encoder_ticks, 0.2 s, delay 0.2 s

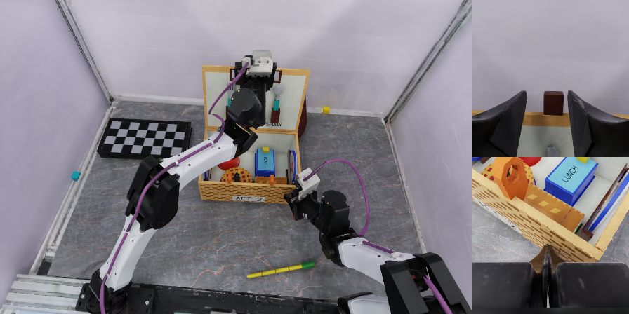R joints 18 80 19 39 -19 -7, 318 -147 89, 74 58 -34, 62 -79 0, 0. L joints -40 134 119 44 -40 19, 572 -14 381, 93 7 36, 6 -100 2, 49. Camera -83 -12 884, 55 3 -83, 8 -100 2
2249,2955,2262,2497,1837,1966,0,1595,3568,3398,2544,1594,2260,49

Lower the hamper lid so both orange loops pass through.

2249,2955,2262,2497,1836,1966,0,1602,3608,3441,2515,1609,2247,50
